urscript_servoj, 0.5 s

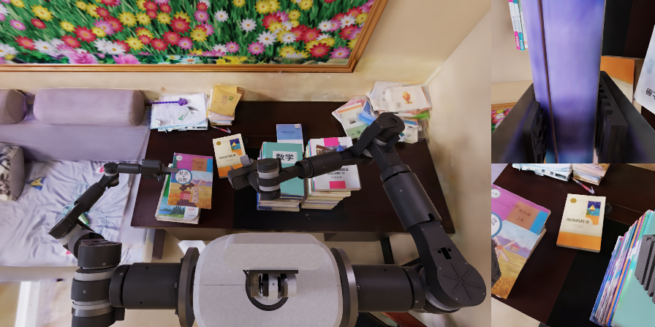R joints -8 100 11 -103 42 98 81, 405 62 446, 62 29 -73, 39 -92 -3, 73. L joints -106 -50 130 -57 45 -78 33, 490 382 194, 2 -98 -20, 0 20 -98, 19. Camera -7 40 1342, 43 1 -91, 1 -100 -1
servoj([-0.1348, 1.7416, 0.1964, -1.8044, 0.7248, 1.7104, 1.4165]) # right
rq_move(21) # right
servoj([-1.8467, -0.8793, 2.2774, -0.9968, 0.7924, -1.3667, 0.5801]) # left
rq_move(195) # left

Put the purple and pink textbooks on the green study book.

servoj([-0.2978, 1.7887, -0.0241, -1.7360, 0.5248, 1.4574, 1.3793]) # right
rq_move(112) # right
servoj([-1.9667, -0.9102, 2.3410, -0.6352, 0.8861, -1.5652, 0.7569]) # left
rq_move(255) # left
